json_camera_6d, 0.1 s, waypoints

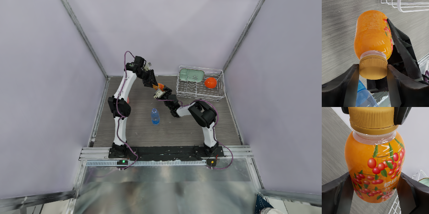R 8 -144 1002, -51 -76 40, 65 -64 -40, 56. L -48 -169 940, 61 13 78, 79 -21 -58, 39. Camera 958, -2 -50 -87
{"right": {"position": [0.008, -0.144, 1.002], "rotation": [-0.565, -0.057, -0.823, 0.652, -0.642, -0.403], "gripper": 0.056}, "left": {"position": [-0.048, -0.169, 0.940], "rotation": [-0.087, -0.969, 0.233, 0.790, -0.209, -0.576], "gripper": 0.039}}

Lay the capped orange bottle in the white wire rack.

{"right": {"position": [0.008, -0.142, 1.005], "rotation": [-0.572, -0.068, -0.817, 0.650, -0.646, -0.401], "gripper": 0.015}, "left": {"position": [-0.048, -0.168, 0.941], "rotation": [0.136, -0.988, 0.074, 0.789, 0.063, -0.611], "gripper": 0.028}}
